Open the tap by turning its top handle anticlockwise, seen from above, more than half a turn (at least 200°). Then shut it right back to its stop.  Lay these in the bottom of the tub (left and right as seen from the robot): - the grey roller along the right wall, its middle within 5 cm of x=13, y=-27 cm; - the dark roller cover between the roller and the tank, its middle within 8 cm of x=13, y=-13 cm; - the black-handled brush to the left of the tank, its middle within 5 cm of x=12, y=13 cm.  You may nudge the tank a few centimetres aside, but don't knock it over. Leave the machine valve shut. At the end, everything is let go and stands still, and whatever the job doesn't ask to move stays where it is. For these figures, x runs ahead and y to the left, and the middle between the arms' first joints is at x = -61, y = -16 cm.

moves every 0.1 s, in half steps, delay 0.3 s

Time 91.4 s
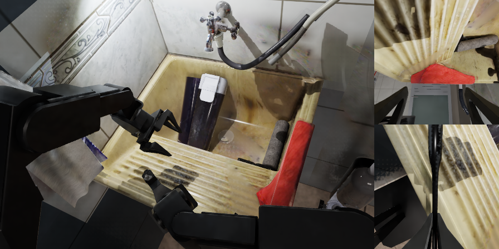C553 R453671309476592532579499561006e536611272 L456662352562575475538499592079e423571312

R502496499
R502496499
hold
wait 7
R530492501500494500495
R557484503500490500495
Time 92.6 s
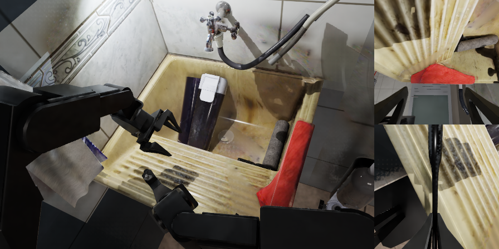C553 R454670309476591533579499561006e537610270 L456662352562575475538499592079e423571312

R567482514500500500495
R564478522503498501495
R565476524503492501495
R566480526502500499495
R569478537502500499495
R564476535502488499495
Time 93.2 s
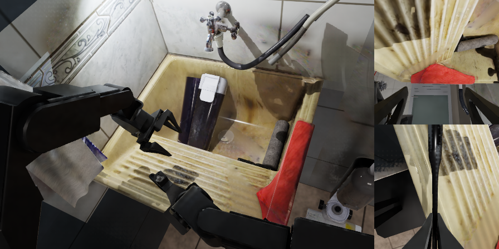C553 R463668306471592528570501571006e546609260 L456662352562575475538499592079e423571312

R564478540503496501495
R568478552503498501495
R561480552502488499495
R557482552503496501495
R558482563503496501495
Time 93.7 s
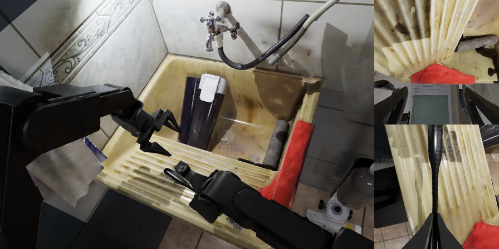C553 R477664310468592525562500578006e552608249 L456662352562575475538499592079e423571312

R553486568500486500495
R546488567500492500495
R526494576501494502495
R510500580501486502495
R506502575501492502495
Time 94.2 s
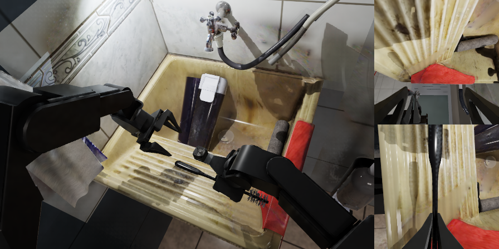C553 R490661320465592520550500587006e552608249 L456662352562575475538499592079e423571312

R488508566498496501495
R474508555498494501495
R462506554500494500495
R460502537
R470500526
